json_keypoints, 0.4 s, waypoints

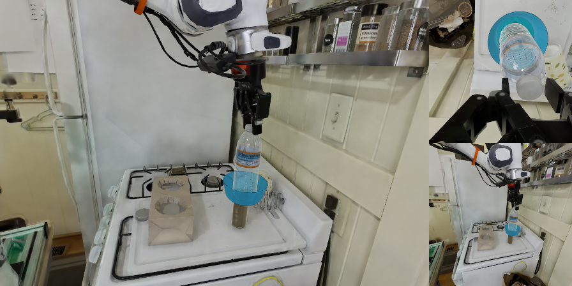R 604 -94 354, 17 -3 -99, 14 99 -1, 45. Camera 265 -541 501, 44 83 -33, 89 -45 5
{"arm": {"points": [584.1, -90.8, 472.4, 599.5, -126.4, 354.3, 608.4, -62.0, 353.9]}}

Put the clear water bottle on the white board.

{"arm": {"points": [580.7, -89.2, 474.7, 599.7, -102.9, 356.6, 602.5, -83.0, 356.4]}}
